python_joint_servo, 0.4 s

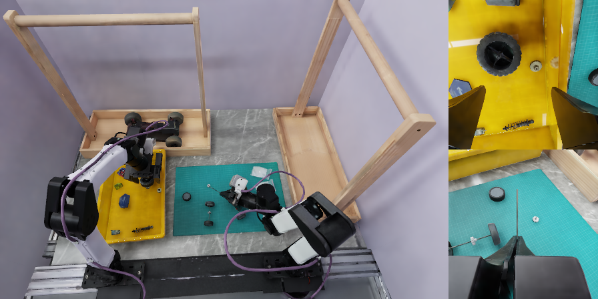R joints 29 87 10 65 -31 -13, 249 -72 85, 48 86 -16, 88 -46 11, 1. L joints -14 101 74 -50 3 -9, 327 219 81, 22 -9 -97, -8 -99 8, 83. Camera -156 -49 972, 57 -3 -82, -5 -100 1
right.servo_j([0.504, 1.516, 0.175, 1.136, -0.540, -0.222])
right.gripper.move(0.001)
left.servo_j([-0.243, 1.762, 1.287, -0.873, 0.047, -0.160])
left.gripper.move(0.083)

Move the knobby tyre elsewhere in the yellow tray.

right.gripper.move(0.000)
left.servo_j([-0.212, 1.801, 1.360, -0.892, 0.006, -0.113])
left.gripper.move(0.084)
